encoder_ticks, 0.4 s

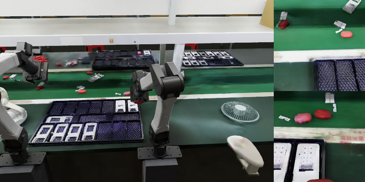R joints 16 78 39 0 10 9, 344 -237 69, 78 4 -63, 3 -100 -2, 52. L joints -1 72 71 -41 1 0, 338 302 217, 74 -3 -67, -3 -100 1, 73. Camera -635 -169 677, 88 -5 -48, -6 -100 0
2228,2938,2486,2047,2163,2156,52,2039,2869,2855,1583,2060,2050,73

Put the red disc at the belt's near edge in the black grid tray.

2198,2768,2416,1951,1930,1968,11,2039,2869,2855,1583,2060,2050,73
